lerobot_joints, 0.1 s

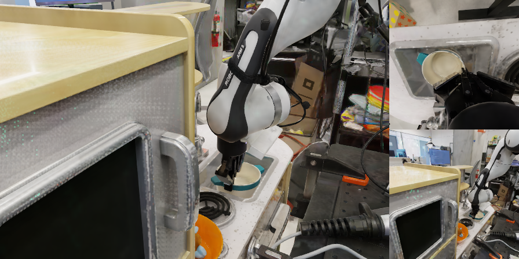R joints -20 71 -5 -89 4 164 -26, 578 -264 52, 3 -6 -100, -3 100 -6, 4. Camera 272 433 563, 46 -78 -42, -86 -51 0
{"j1.pos": -19.8, "j2.pos": 71.5, "j3.pos": -4.5, "j4.pos": -88.5, "j5.pos": 4.3, "j6.pos": 164.0, "j7.pos": -26.5, "grip.pos": 5}

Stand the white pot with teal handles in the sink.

{"j1.pos": -20.6, "j2.pos": 71.8, "j3.pos": -3.7, "j4.pos": -88.1, "j5.pos": 3.4, "j6.pos": 164.4, "j7.pos": -26.3, "grip.pos": 30}
